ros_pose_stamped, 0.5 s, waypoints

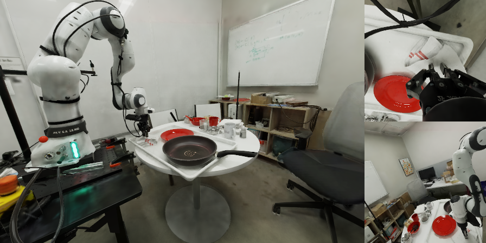R 373 233 52, 0 0 -100, -35 94 0, 29. Camera 110 -711 415, 51 82 -28, 84 -54 -5
pose: {position: {x: 0.3733, y: 0.2331, z: 0.0517}, orientation: {x: -0.180, y: 0.984, z: 0.000, w: 0.001}}
gripper: {position: 0.0287}

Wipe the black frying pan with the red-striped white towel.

pose: {position: {x: 0.3746, y: 0.2327, z: 0.0474}, orientation: {x: -0.178, y: 0.984, z: -0.001, w: -0.003}}
gripper: {position: 0.0000}
